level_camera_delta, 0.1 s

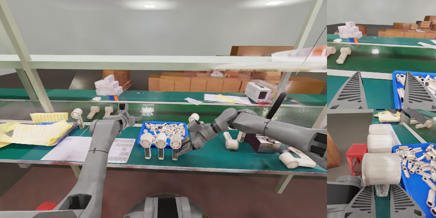R 72 546 545, -73 68 7, 10 0 100, 42. L -210 460 749, 1 44 90, 100 -2 0, 119. Base. Camera 605, 0 46 89, 100 0 0

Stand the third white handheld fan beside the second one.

R503500499500500500515 B500500500
